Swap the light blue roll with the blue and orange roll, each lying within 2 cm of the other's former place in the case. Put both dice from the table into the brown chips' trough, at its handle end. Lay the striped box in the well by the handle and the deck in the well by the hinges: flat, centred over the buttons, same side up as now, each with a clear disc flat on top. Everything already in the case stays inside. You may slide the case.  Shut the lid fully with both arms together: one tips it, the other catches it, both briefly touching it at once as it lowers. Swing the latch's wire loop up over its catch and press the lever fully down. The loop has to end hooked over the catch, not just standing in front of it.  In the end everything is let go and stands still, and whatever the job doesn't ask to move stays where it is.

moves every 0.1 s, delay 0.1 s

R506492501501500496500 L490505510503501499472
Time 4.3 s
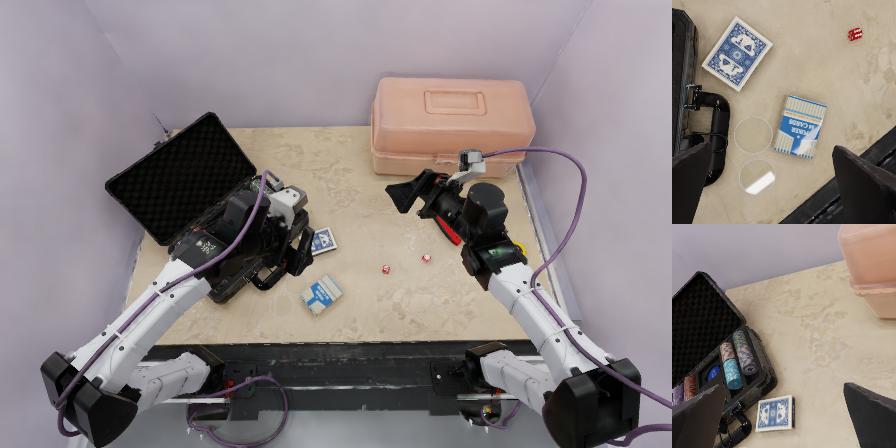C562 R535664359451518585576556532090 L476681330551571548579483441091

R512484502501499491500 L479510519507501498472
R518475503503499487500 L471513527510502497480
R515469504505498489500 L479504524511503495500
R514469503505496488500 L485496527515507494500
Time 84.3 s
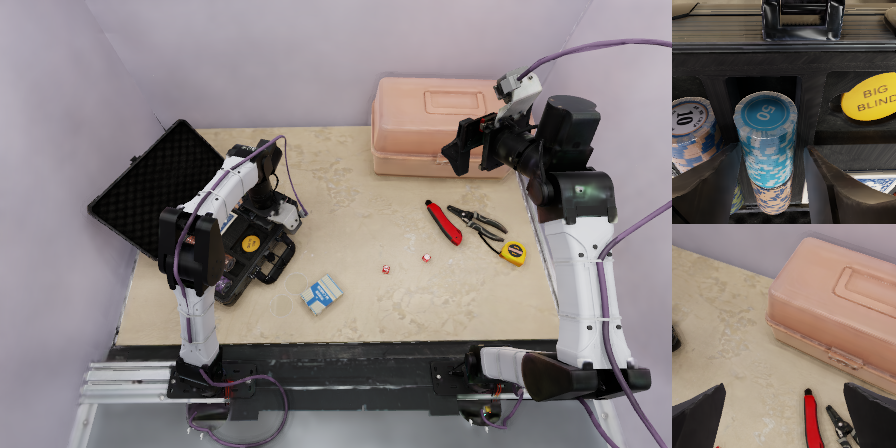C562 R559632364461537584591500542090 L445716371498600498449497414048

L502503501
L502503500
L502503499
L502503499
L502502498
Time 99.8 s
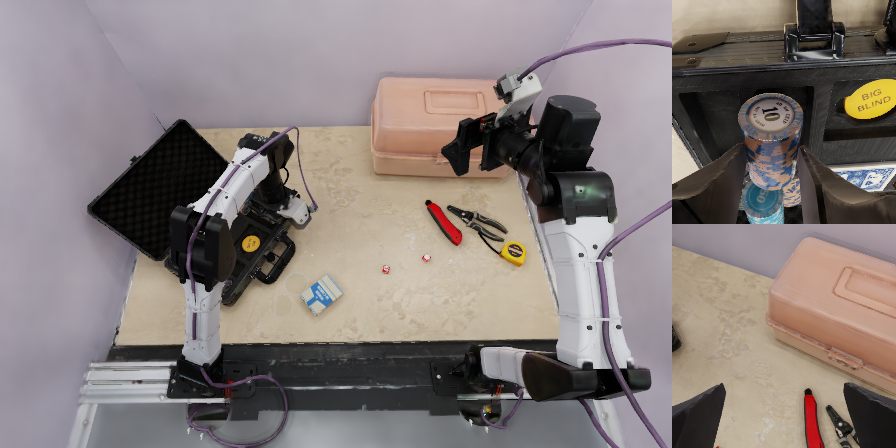C562 R559632364461537584591500542090 L451711369499600492446492416039

L488475502508497500490
L490471506509497499490
L491468507509497499490
L491467507509497499490
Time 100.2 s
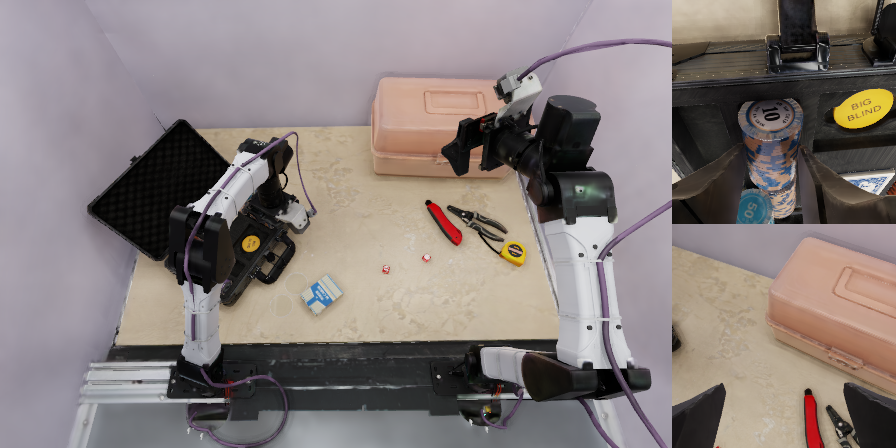C562 R559632364461537584591500542090 L450713368498600490447491416039

L491467507509498499490
L491467507509497499490
L492469506509498500490
L494475505507498500490
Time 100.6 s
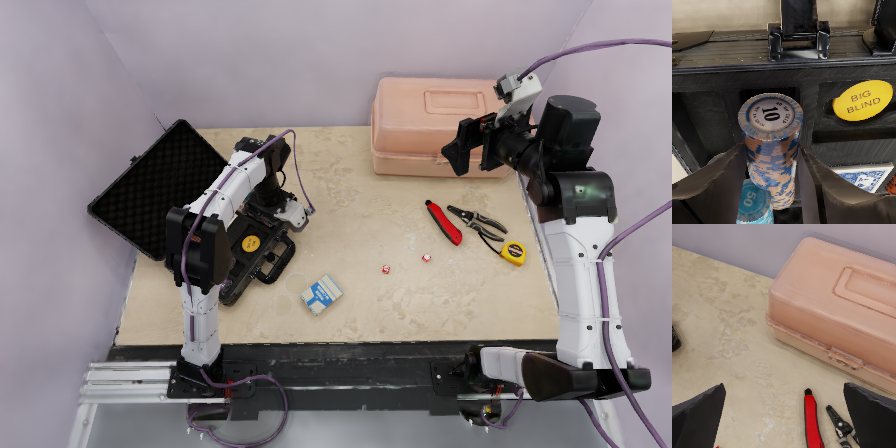C562 R559632364461537584591500542090 L449709369500600495448495415039

L497485503504499501490
L498495502
L498502500
L498504499
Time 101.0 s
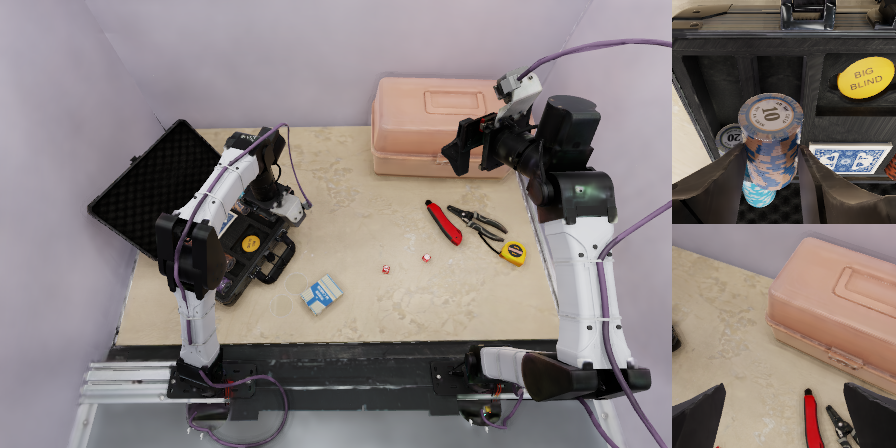C562 R559632364461537584591500542090 L449704370501600500448500415039

L499504499
L500504499
L500505500
L500505500
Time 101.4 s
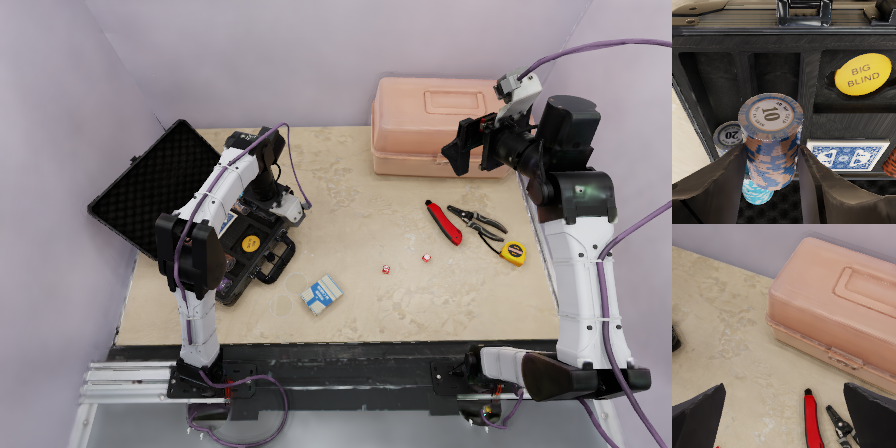C562 R559632364461537584591500542090 L448704370500600499449499414039

L500505500
L500505500
L500505500
L501504500
L501502500
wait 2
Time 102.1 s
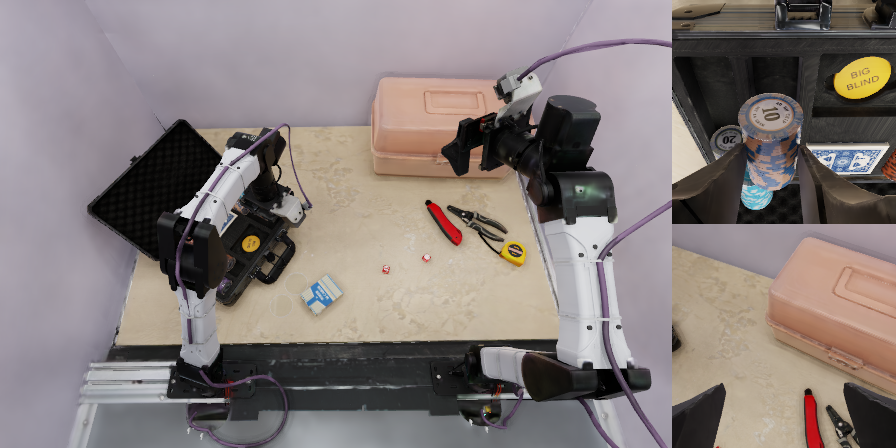C562 R559632364461537584591500542090 L448705370499600498449498414039

hold
L498506500
L494513501
L494519501
L494523500
L496517502
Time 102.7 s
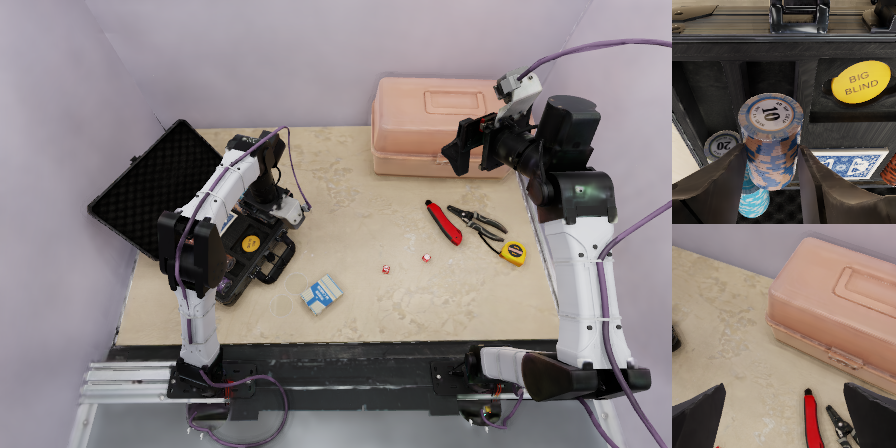C562 R559632364461537584591500542090 L447709369499600496450496414039

L498514503
L498513504
L497514502
L497514502
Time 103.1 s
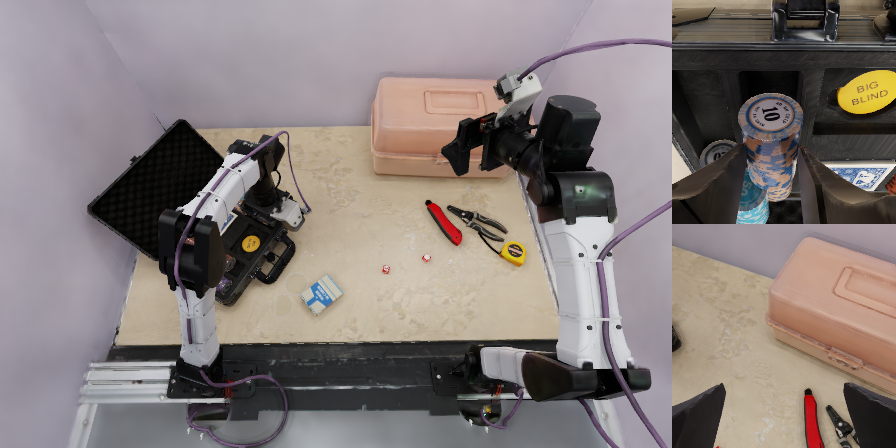C562 R559632364461537584591500542090 L447712370499600498450498413039

L496514502
L495514502
L495514502
L495512501
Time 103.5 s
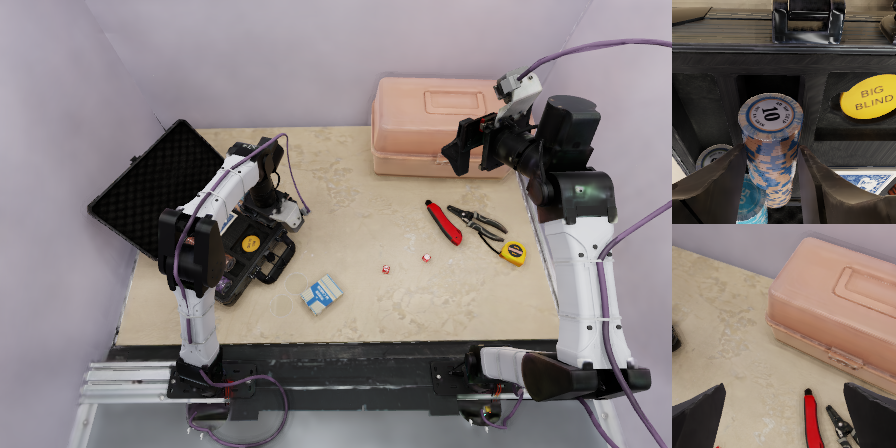C562 R559632364461537584591500542090 L446714371499600498450498413039

L497510500
L498509499
L498509498
L498509498
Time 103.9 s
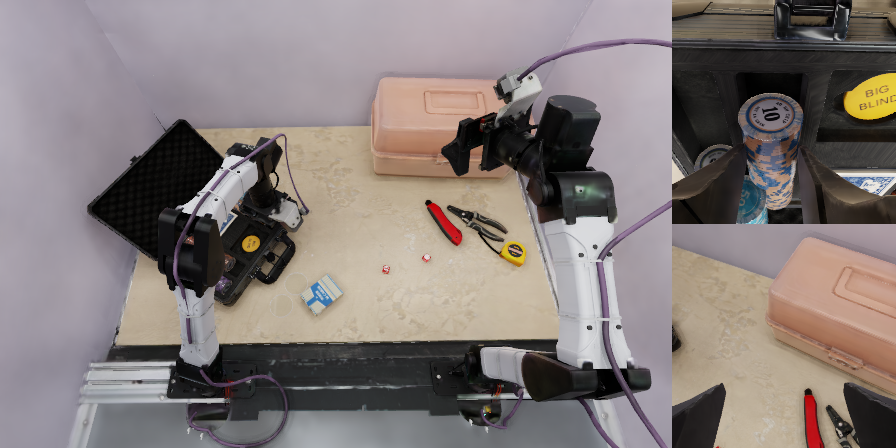C562 R559632364461537584591500542090 L445714371500600499450499413039

L498507499
L499503500
hold
hold
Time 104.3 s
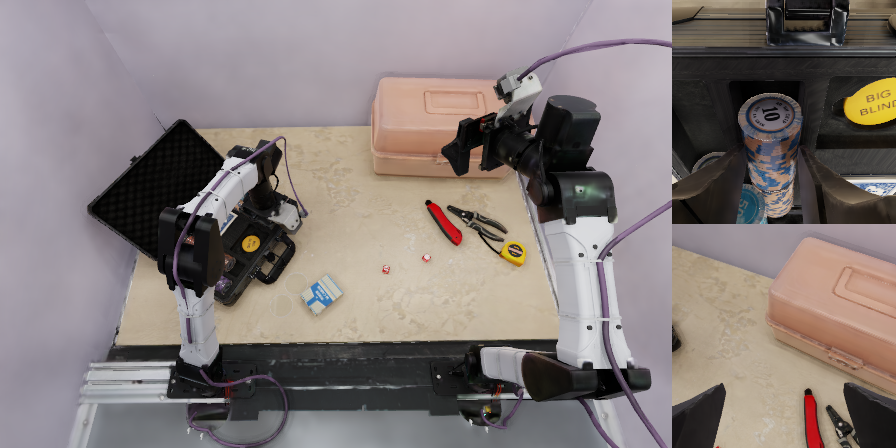C562 R559632364461537584591500542090 L445716371499600498449498414039

hold
hold
L500501499500499500518
L500501499500499500518
L500501499500499500518
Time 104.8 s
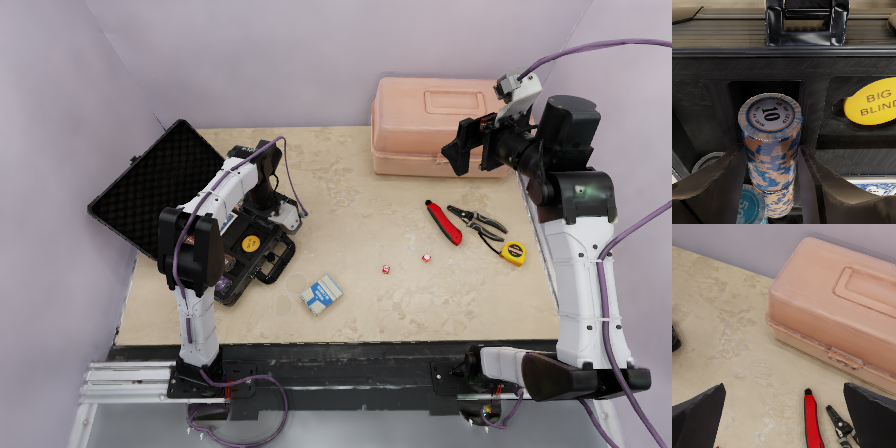C562 R559632364461537584591500542090 L444716371498600499449498414053

hold
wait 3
L509482494
L518464489
L517447491
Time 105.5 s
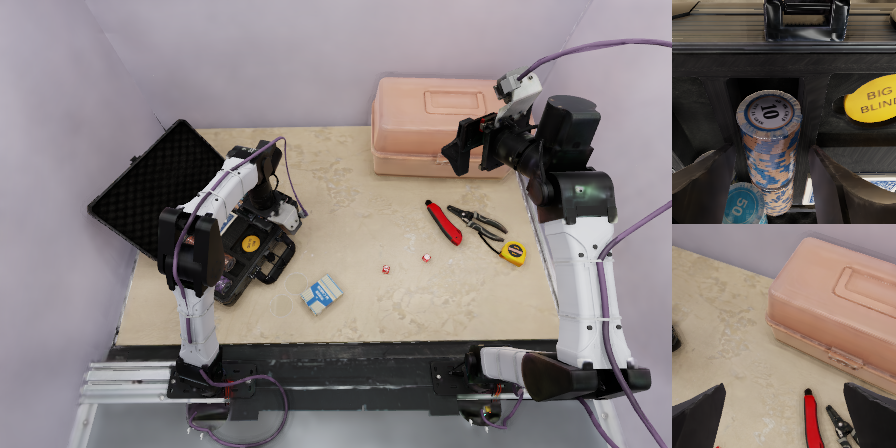C562 R559632364461537584591500542090 L444715370498600498450497414056

L515433493
L501447505501500498500
L487467513500499498500
L479489520498500498500
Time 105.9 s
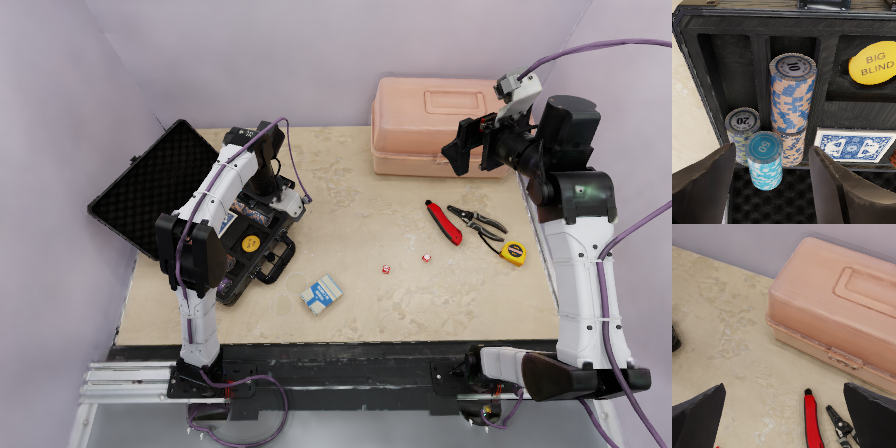C562 R559632364461537584591500542090 L448697374500600506450505414056

L474503527497501498500
L469508526498502498500
L470505522500503497500
L472501516501504497500
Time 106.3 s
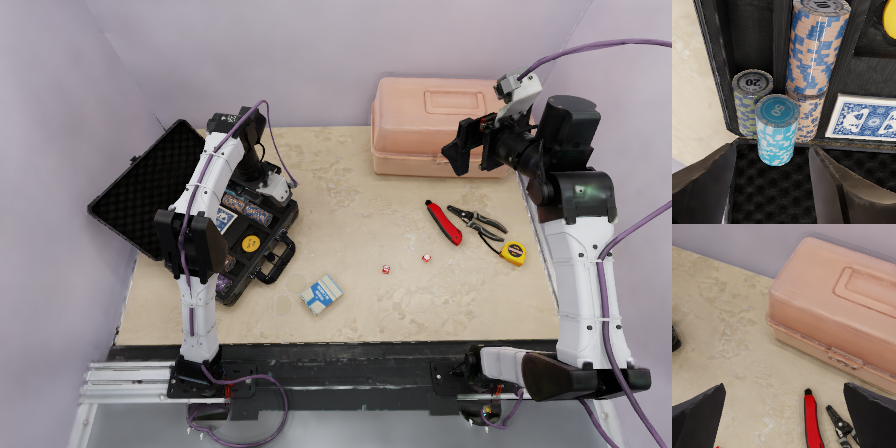C562 R559632364461537584591500542090 L437700383500600505452504412056

L481498513502504497500
L493505509499504498500
L503513505497504499500
L507513504497504499500
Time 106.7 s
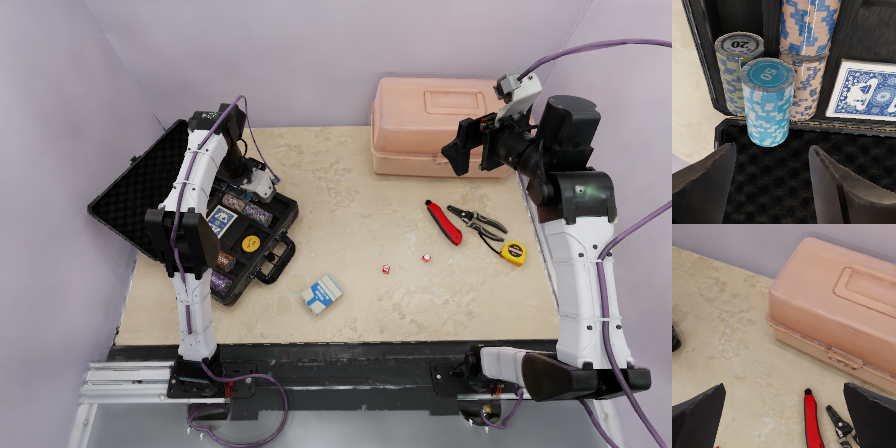C562 R559632364461537584591500542090 L430701386501600506452505412056

L507514501496503500500
L507512501496503500500
L506512501496502500500
L505511501497502500500
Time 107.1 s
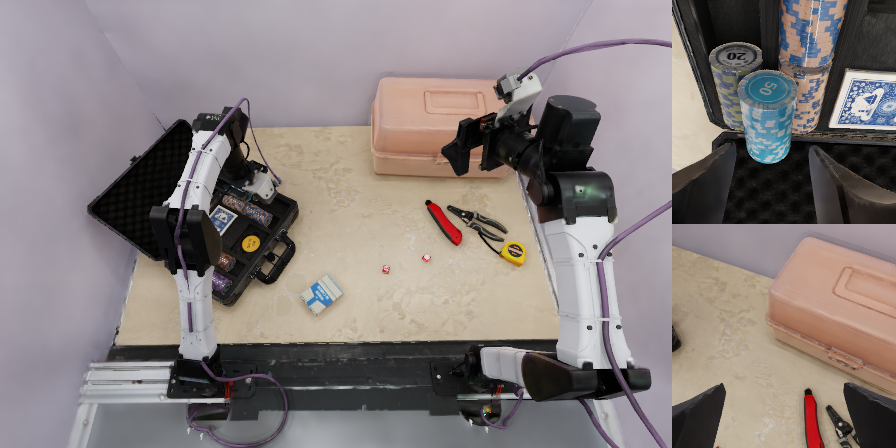C562 R559632364461537584591500542090 L430705386500600502452502413056

L505508500497502501500
L505506500498502501500
L505509500498502501500
L505510500498502501500
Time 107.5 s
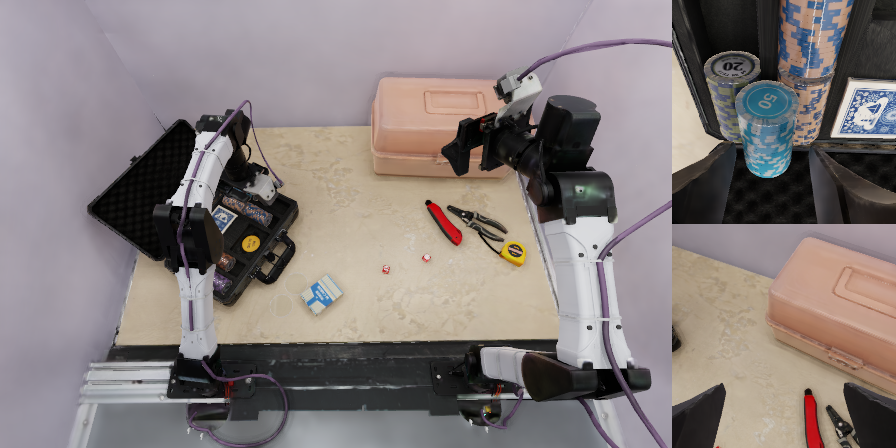C562 R559632364461537584591500542090 L430707386500600501452500413056

L505509500498502501500
L505508500498502501500
L505506501
L505505501
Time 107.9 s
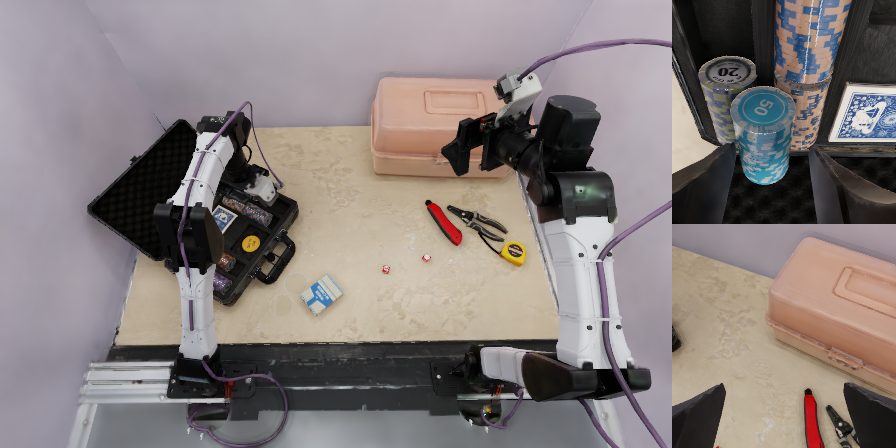C562 R559632364461537584591500542090 L430708386500600499452499413056

L505504501
L505503502
L505502502
L504499503
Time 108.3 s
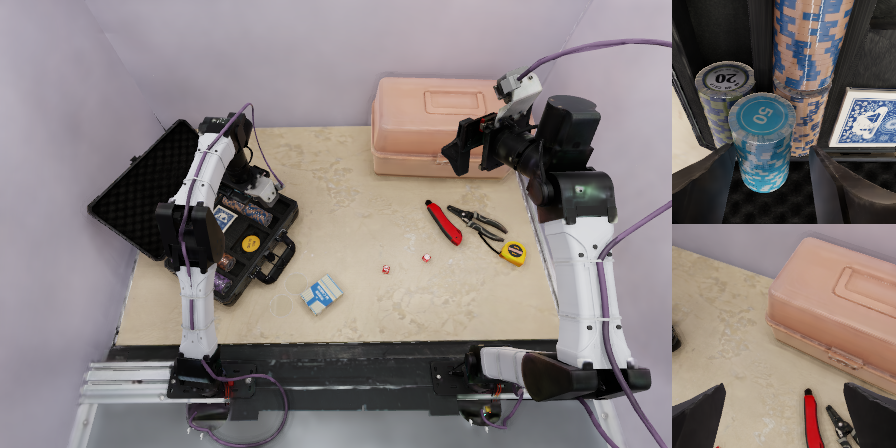C562 R559632364461537584591500542090 L431710386499600498451497413056

L503497502
L501496502
L499498500
hold
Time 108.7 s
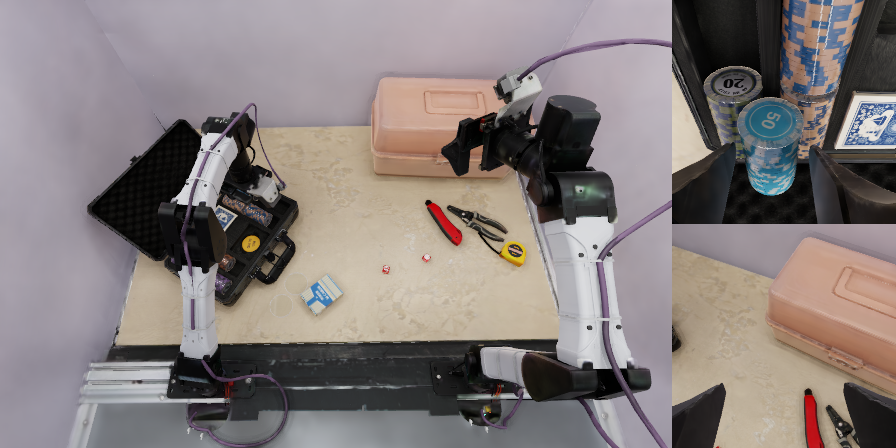C562 R559632364461537584591500542090 L431709387499600499450499413056

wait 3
L499499499500500500460
L499499499500500500460
L499499499500500500460
L500499500500500500462
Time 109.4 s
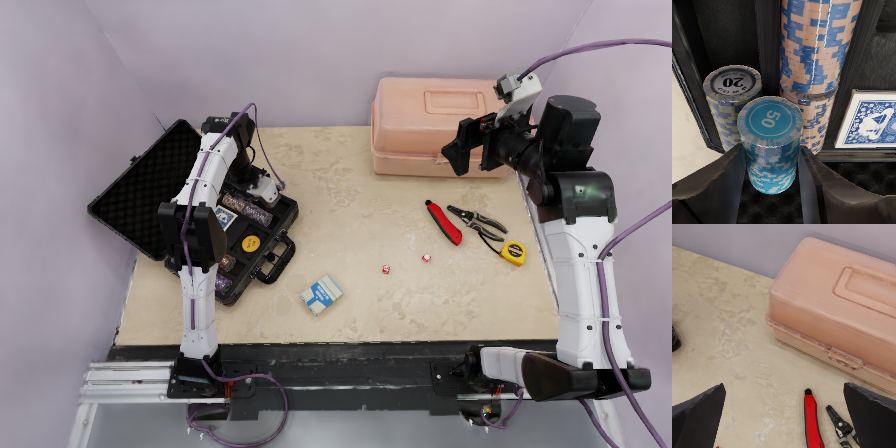C562 R559632364461537584591500542090 L431709386499600499450498414039

L500500500500500500462
L500500500500500500462
L500491500502500499490
L500482500503500498490
L502473498505500497490
L505463497507500496490
L520464492507500496490
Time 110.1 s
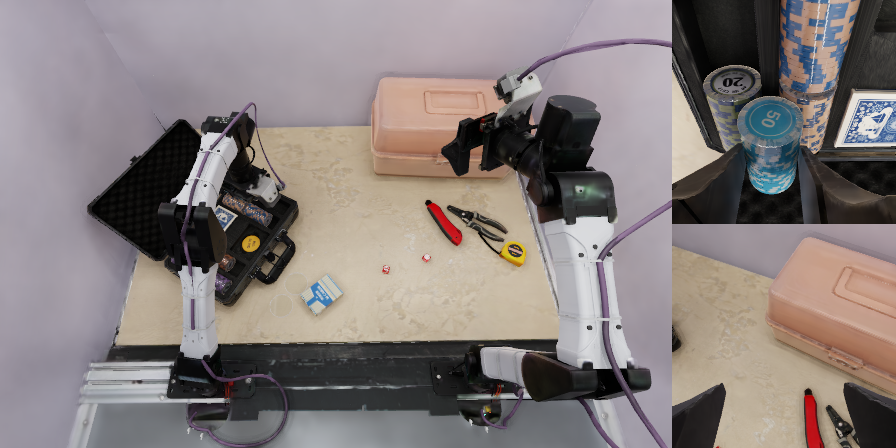C562 R559632364461537584591500542090 L432709386499600498449498414039

L532463487507499496490
L534467486506499497490
L540475486504499497490
L537483489503498498490
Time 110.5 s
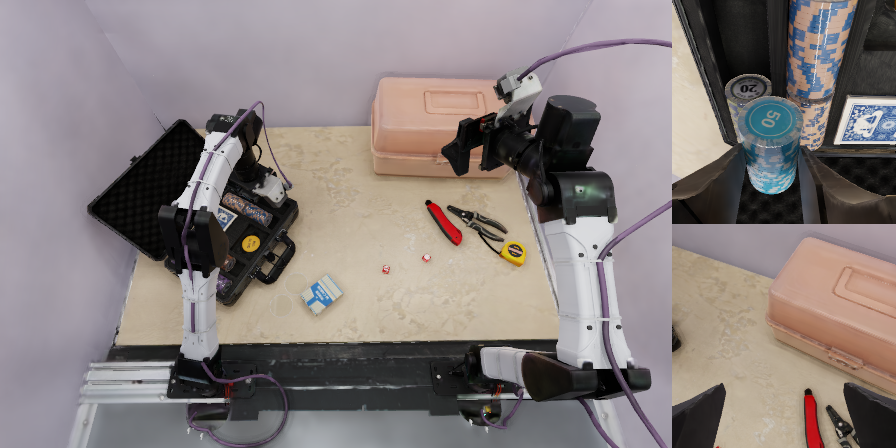C562 R559632364461537584591500542090 L441703384501600502447502415039

L531488490501496499490
L526488491501496499490
L520488493502496499490
L515495498501496499490
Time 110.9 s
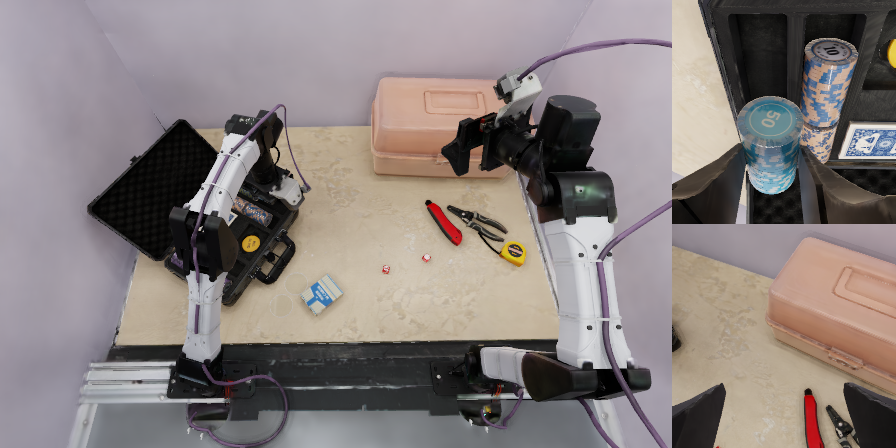C562 R559632364461537584591500542090 L450702381501600502447503415039

L511500500501496499490
L508501502501497499490
L506504502
L505506502500498500490
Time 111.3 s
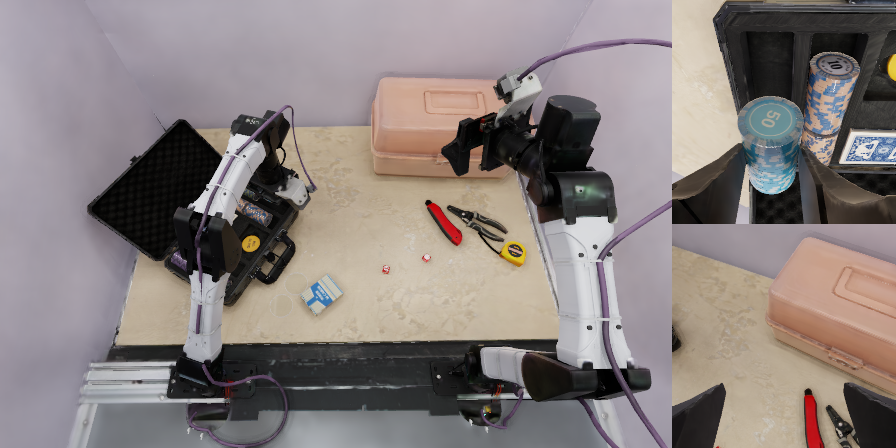C562 R559632364461537584591500542090 L451702381501600502448502415039

L504508502
L504511501
L504510501
L504507501
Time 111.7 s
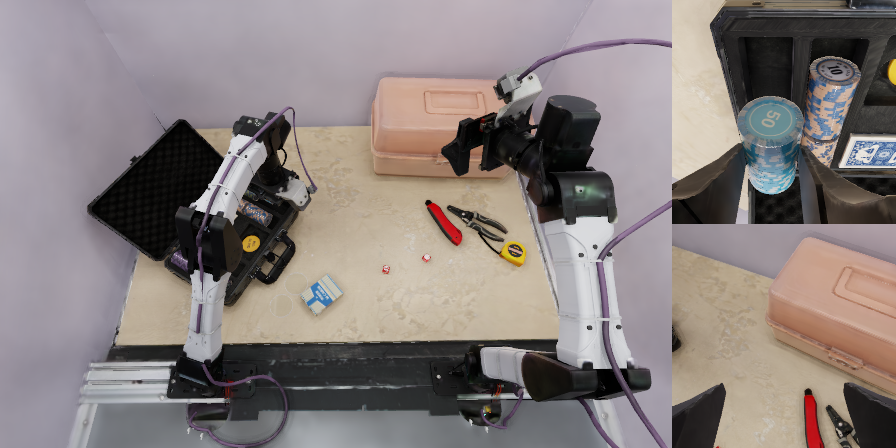C562 R559632364461537584591500542090 L451704381501600500448501414039

L504503501
L504500502
L504500501
L503500501
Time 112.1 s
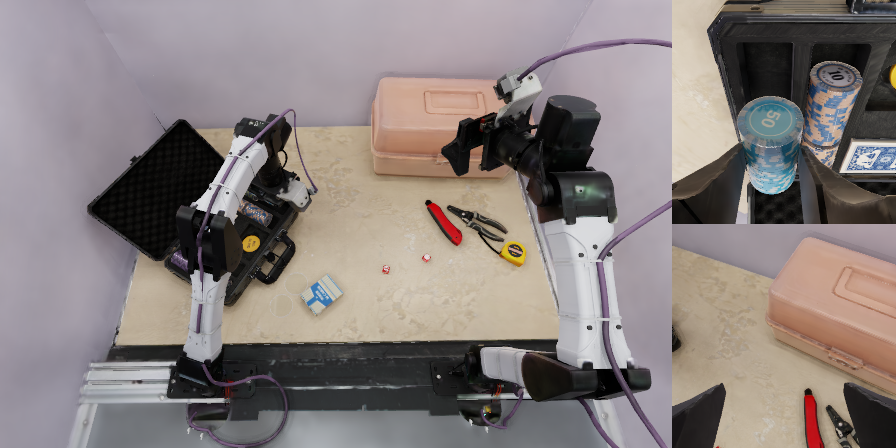C562 R559632364461537584591500542090 L452705381501600500449501414039

L503500501
L502499501
hold
hold
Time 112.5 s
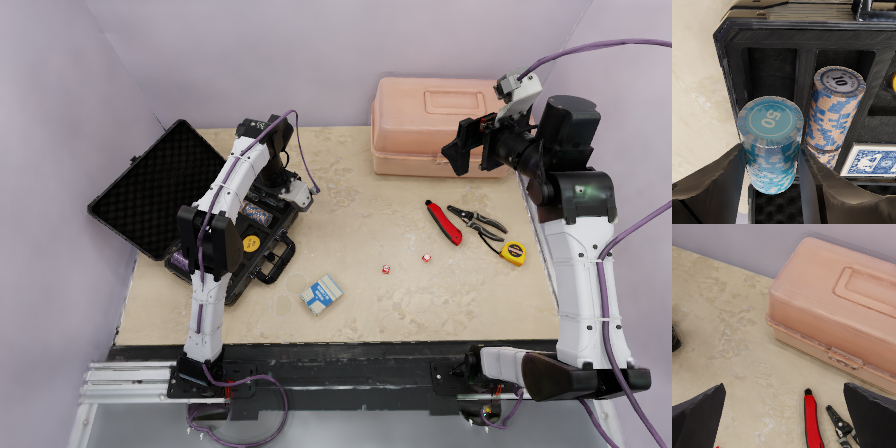C562 R559632364461537584591500542090 L453706381501600501449502414039

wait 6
L500506501498500502490
L500514502496501503490
L500519502496501502490
L500523502497501502490
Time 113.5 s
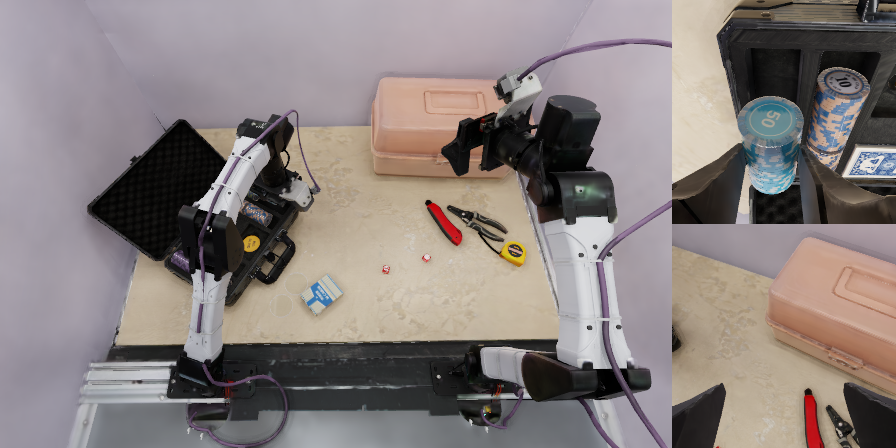C562 R559632364461537584591501542090 L453708382501600500450501414039

L499518500
L499516501
L499512504
L498511504
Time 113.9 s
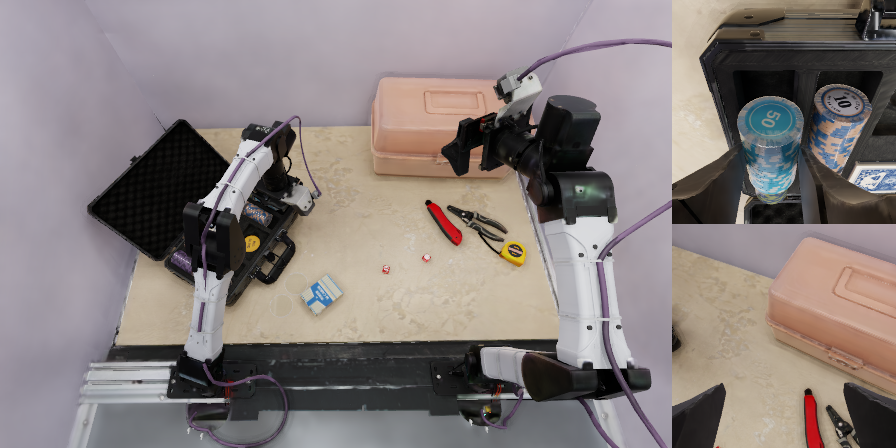C562 R559632364461537584591501542090 L453712381500600497450498414039

L498510504
L496509504
L495507506
L494507505
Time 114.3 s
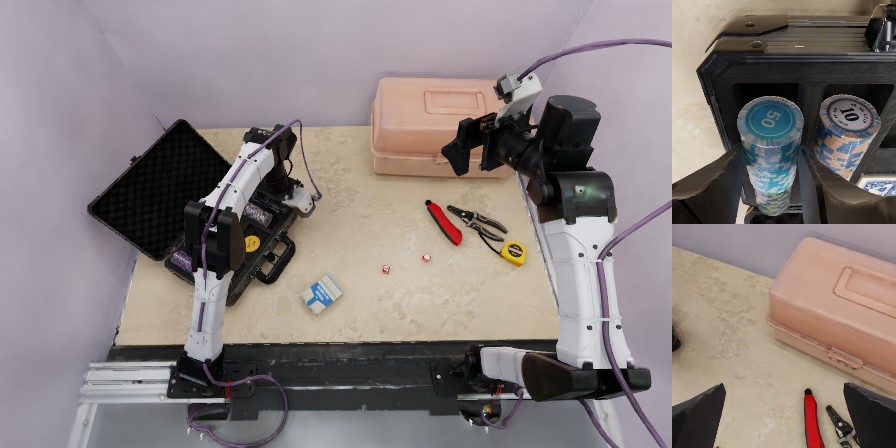C562 R559632364461537584591501542090 L453715381500600498450498414039

L495505504
L495503503
L496502503
L496502503
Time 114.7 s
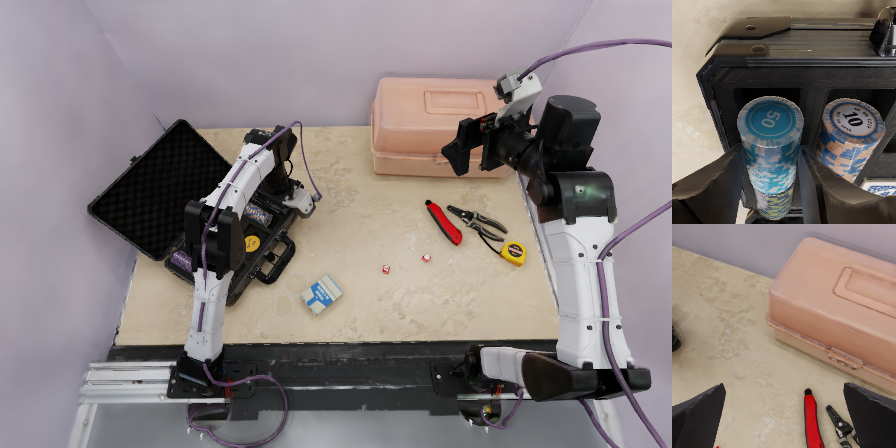C562 R559632364461537584591501542090 L453716382500600498449498414039

L496502503
L496502503
L496502503
L496502503
L497502503
L497502503
L497502503
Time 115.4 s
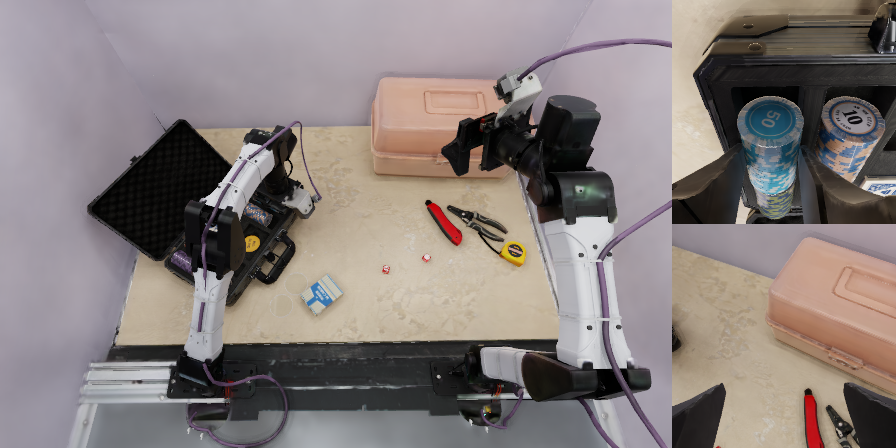C562 R559632364461537584591501542090 L453716382499600497448497414039

L498502502
L498502502
L500502501
L502502500
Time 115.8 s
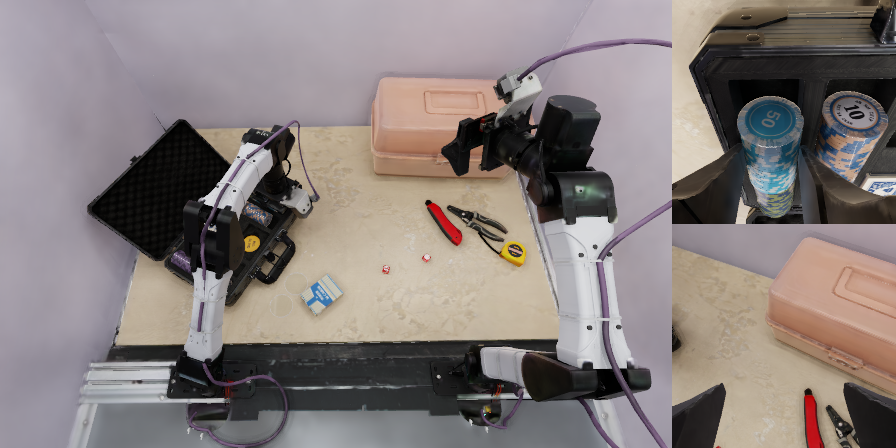C562 R559632364461537584591501542090 L451716382499600498448498415039

L502502500
L502502500
L502502500
L502502500
L502502500
L502502500
L501502500
L501502500
L501502500500500500514
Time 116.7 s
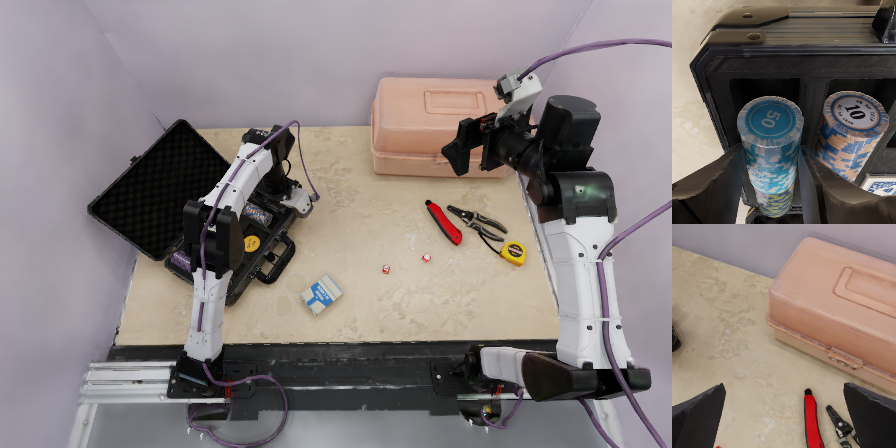C562 R559632364461537584591501542090 L451716382499600498449498414039

L501502500500500500512
L501501500500500500511
L501501496
L501501494497500499500
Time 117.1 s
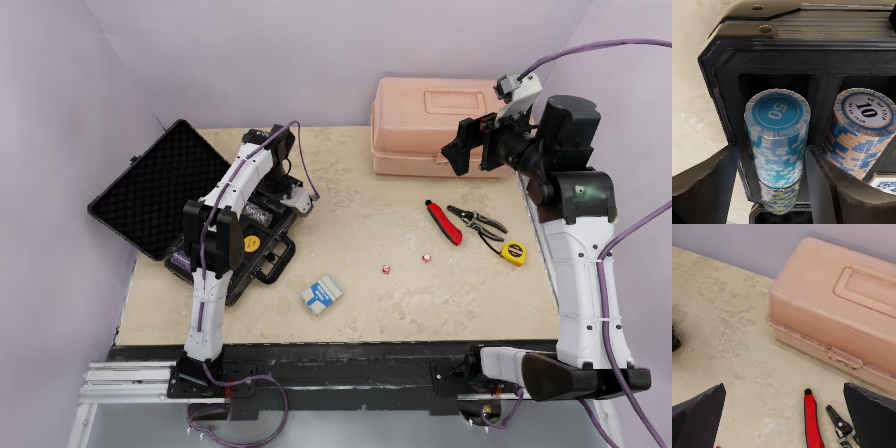C562 R559632364461537584591501542090 L451716384498600501449500414050

L501501494497500499500
L501501494497500499500
L502477494500500499500
L502453494503500498500
L515448488503500495500
L526448482502500492500
L529460475499499492500
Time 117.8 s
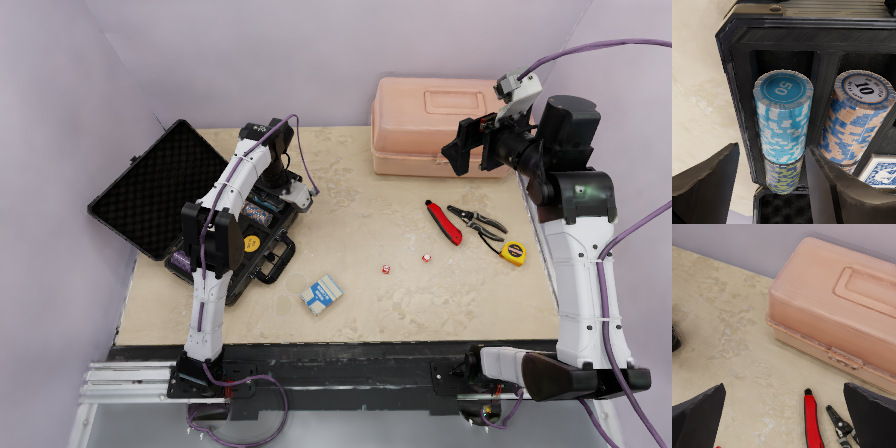C562 R559632364461537584591501542090 L452709384500600503449502414050

L538467470497499491500
L542470469497499490500
L544472468497498488500
L535472474498498489500
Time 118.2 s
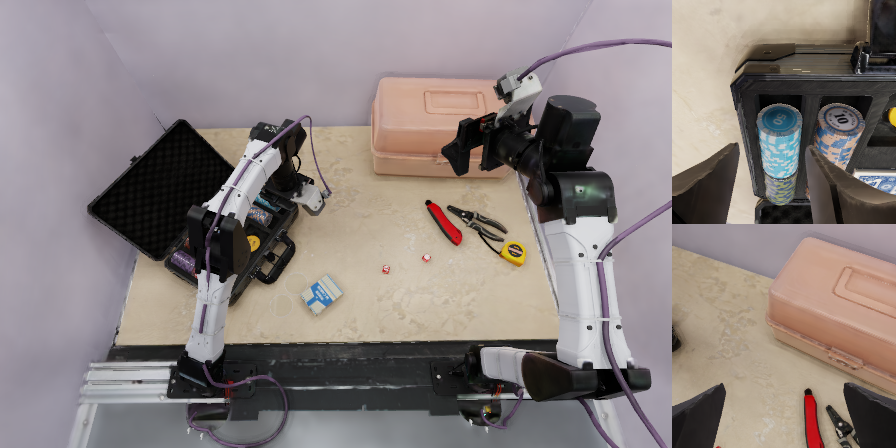C562 R559632364461537584591501542090 L464708377506600497449501414050

L535473473498497489500
L536476470496497489500
L541479467495497489500
L537480470496498490500
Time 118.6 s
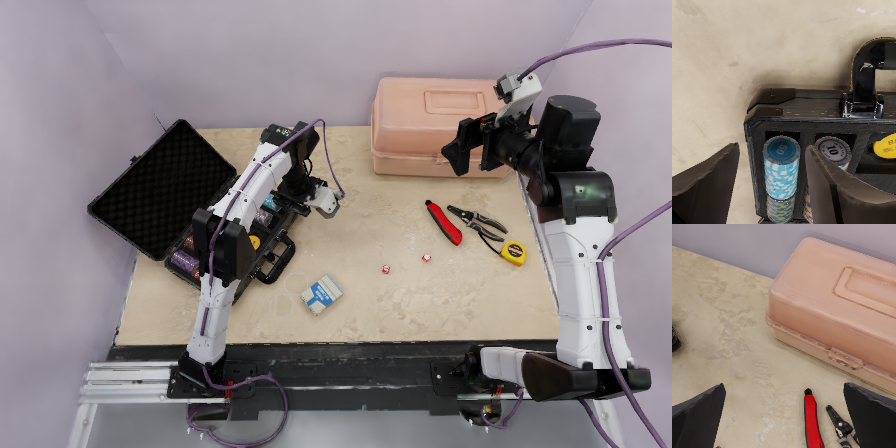C562 R559632364461537584591501542090 L474706371514599494450502413050

L538480469495498489500
L538479470495497488500
L541478469496497487500
L536478473497498488500
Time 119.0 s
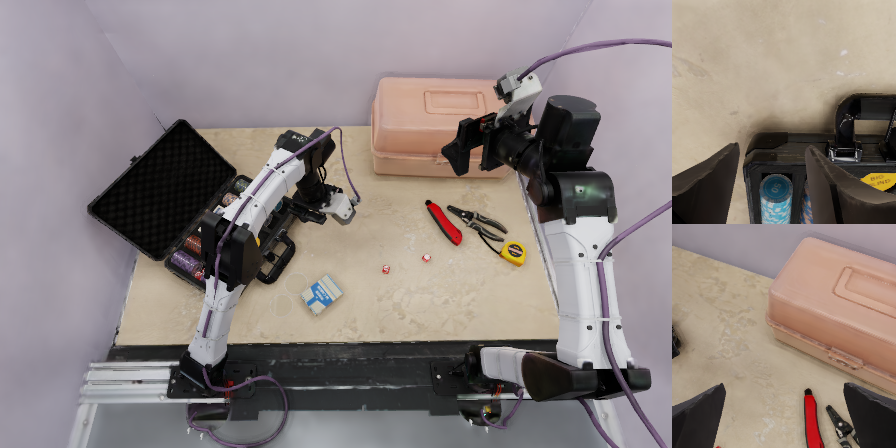C562 R559632364461537584591501542090 L484707363520597487451498413050

L539478473497498488500
L542478475497497487500
L545479473497497486500
L539480476497498487500
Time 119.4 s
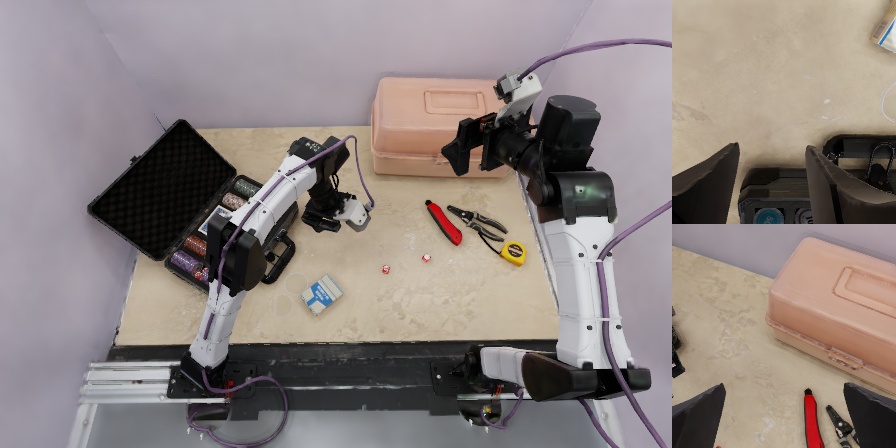C562 R559632364461537584591501542090 L494706357527595483452498412050

L540482475497498487500
L542483475497498486500
L546485473496497485500
L540483477497498486500
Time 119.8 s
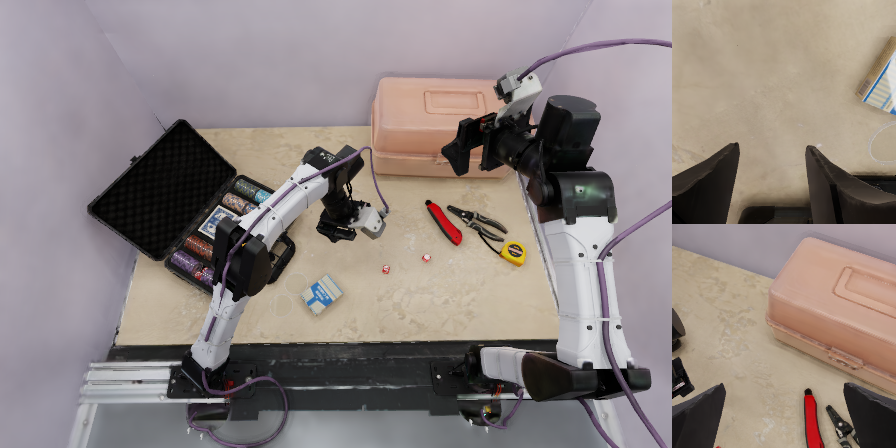C562 R559632364461537584591501542090 L504709349533592478453496412050

L541484478498498485500
L542486479497498485500
L544489477497497484500
L542486480498498485500
